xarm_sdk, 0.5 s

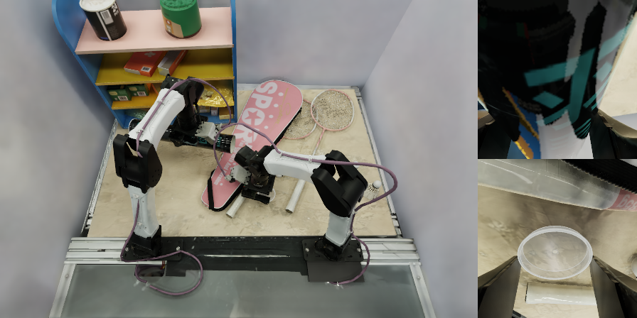R 204 -91 26, 1 1 -100, 96 -26 1, 66. L 370 219 154, -2 1 -100, -97 25 2, 66. Camera -166 10 954, 49 0 -87, 1 -100 0
right.set_servo_cartesian([203.7, -91.1, 26.2, 179.4, -0.7, 74.7])
right.set_gripper_position(656)
left.set_servo_cartesian([370.0, 218.7, 154.4, 178.8, 0.2, -104.7])
left.set_gripper_position(652)

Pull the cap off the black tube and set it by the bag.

right.set_servo_cartesian([200.7, -95.4, 14.3, 180.0, 0.9, 75.2])
right.set_gripper_position(850)
left.set_gripper_position(251)
